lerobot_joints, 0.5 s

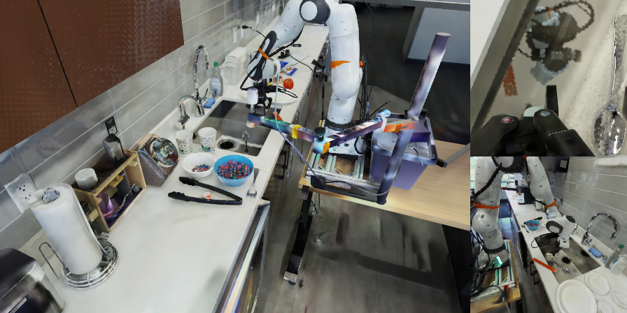R joints -2 16 -14 -140 21 146 29, 425 -113 46, -12 17 -98, 89 46 -3, 50. Camera -17 1316 868, 31 -74 -60, -92 -38 0
{"j1.pos": -2.2, "j2.pos": 15.8, "j3.pos": -13.8, "j4.pos": -140.1, "j5.pos": 20.8, "j6.pos": 145.5, "j7.pos": 28.5, "grip.pos": 56}

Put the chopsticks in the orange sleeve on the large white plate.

{"j1.pos": -10.6, "j2.pos": 12.5, "j3.pos": -15.9, "j4.pos": -142.2, "j5.pos": 20.8, "j6.pos": 129.5, "j7.pos": 10.6, "grip.pos": 56}
